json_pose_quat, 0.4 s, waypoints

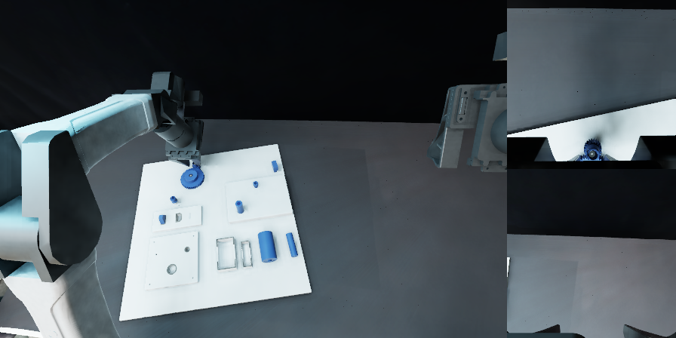R 342 -253 233, 74 -1 -67, -1 -100 0, 73. L 461 243 36, 38 0 -93, -1 -100 0, 28. Camera 90 9 561, 56 12 -82, 7 -99 -9
{"right": {"position": [0.342, -0.253, 0.233], "rotation": [0.004, 0.914, -0.003, 0.405], "gripper": 0.073}, "left": {"position": [0.461, 0.243, 0.036], "rotation": [0.001, 0.981, -0.004, 0.192], "gripper": 0.028}}

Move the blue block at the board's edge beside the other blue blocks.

{"right": {"rotation": [0.004, 0.915, -0.003, 0.404]}, "left": {"position": [0.463, 0.188, 0.102], "rotation": [-0.004, 0.976, 0.023, 0.215]}}
